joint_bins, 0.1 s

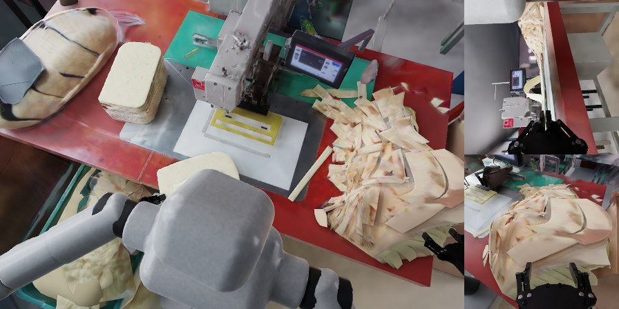R joints -75 48 83 -96 45 17 71, 256 -555 205, 71 38 -60, 47 -88 -1, 70. L joints 75 43 -11 -99 90 -22 69, 119 252 42, 67 -74 -3, -3 2 -100, 3. Camera -20 -46 1050, 34 12 -93, 34 -94 0

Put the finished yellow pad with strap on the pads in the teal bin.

128 128 128 128 128 128 128 255 132 113 117 137 117 113 132 0
